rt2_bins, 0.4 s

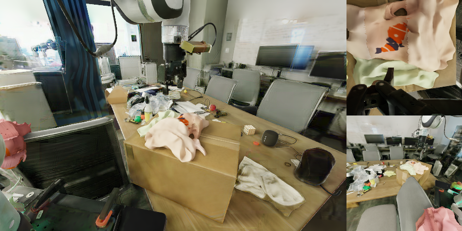R 485 -226 465, -1 2 -100, -93 36 2, 89. Camera -41 -345 632, 87 20 -45, 22 -98 0

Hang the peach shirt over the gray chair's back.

0 124 118 126 129 128 136 1
